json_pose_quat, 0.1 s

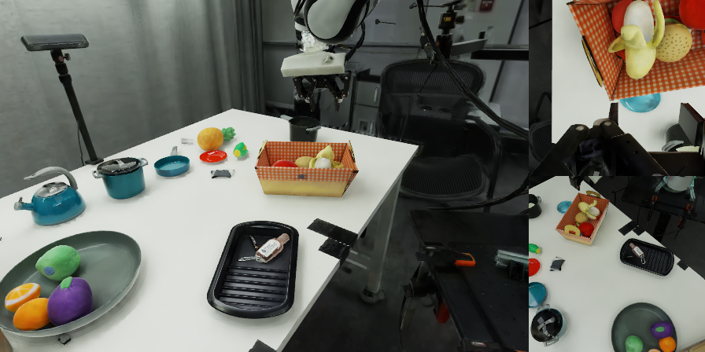R 414 -404 233, -17 -29 -94, 96 -26 -9, 61. Camera 461 407 472, 13 -87 -48, -99 -13 -3
{"arm": {"position": [0.414, -0.404, 0.233], "rotation": [0.063, 0.779, 0.604, -0.157], "gripper": 0.061}}

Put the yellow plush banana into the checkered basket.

{"arm": {"position": [0.418, -0.406, 0.236], "rotation": [0.063, 0.777, 0.603, -0.170]}}
